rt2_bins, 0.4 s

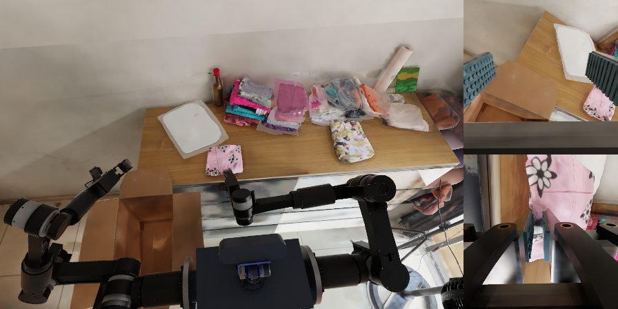R 449 42 347, 80 13 -59, 58 8 81, 9. L 380 419 583, 77 -1 -63, 31 -87 38, 84. Camera -86 49 1345, 54 -3 -84, -9 -100 -2

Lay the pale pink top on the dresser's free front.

0 126 127 126 128 128 128 255 128 128 128 128 128 128 0
